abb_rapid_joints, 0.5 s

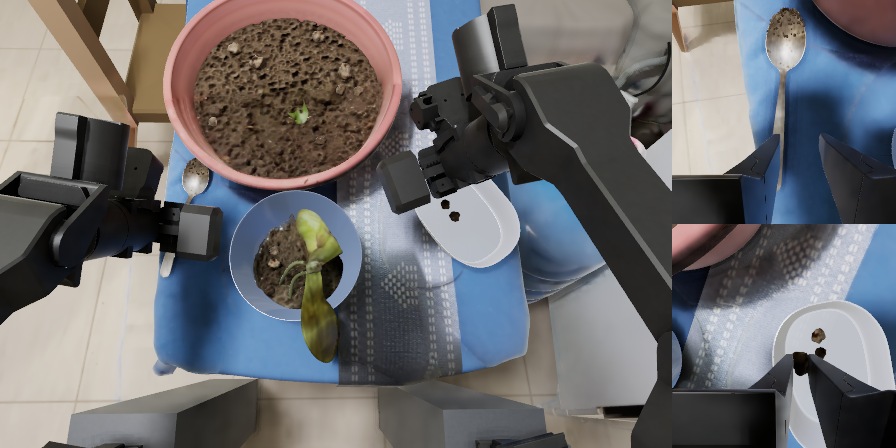R joints 12 102 84 -60 -3 -10, 365 -164 121, 20 9 -98, 37 -93 -1, 8. L joints -10 84 55 -41 2 -2, 311 190 83, 33 -9 -94, -14 -99 5, 26. Camera 149 -16 632, 28 -3 -96, 0 -100 3
T_ROB_R: MoveAbsJ [11.5,101.6,83.8,-60.0,-3.0,-9.5], vmax, fine, tool0;
T_ROB_R: g_MoveTo 7.6;
T_ROB_L: MoveAbsJ [-9.8,84.3,54.6,-40.6,2.1,-2.5], vmax, fine, tool0;
T_ROB_L: g_MoveTo 25.5;

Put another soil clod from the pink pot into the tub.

T_ROB_R: MoveAbsJ [0.7,96.6,60.1,-42.8,-4.7,-18.8], vmax, fine, tool0;
T_ROB_R: g_MoveTo 0.0;
T_ROB_L: MoveAbsJ [-5.2,87.6,51.7,-34.0,5.7,6.3], vmax, fine, tool0;
T_ROB_L: g_MoveTo 25.4;
